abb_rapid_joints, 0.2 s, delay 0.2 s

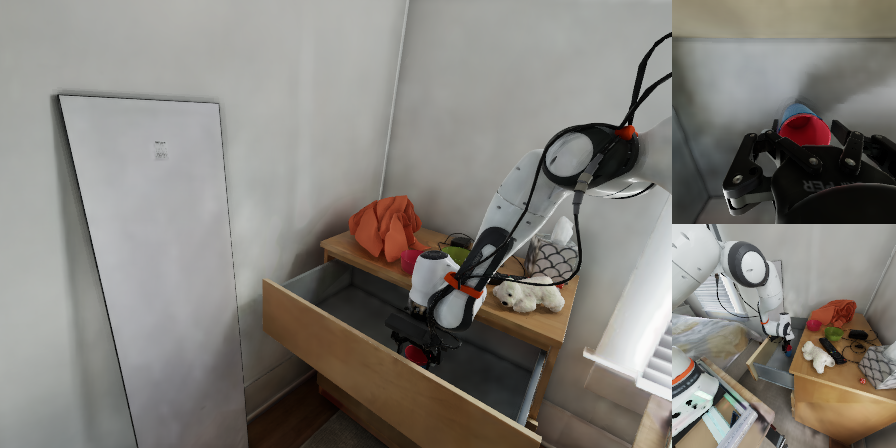R joints -20 61 9 -105 -31 164 93, 566 -76 -178, 0 0 -100, 98 19 0, 88. Camera 160 602 504, 71 -61 -35, -63 -78 7
MoveAbsJ [-20.3,60.6,9.3,-105.3,-31.0,163.5,92.8], vmax, fine, tool0;
g_MoveTo 88.2;

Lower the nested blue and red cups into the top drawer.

MoveAbsJ [-20.9,60.5,9.7,-105.3,-30.9,163.5,92.5], vmax, fine, tool0;
g_MoveTo 87.7;
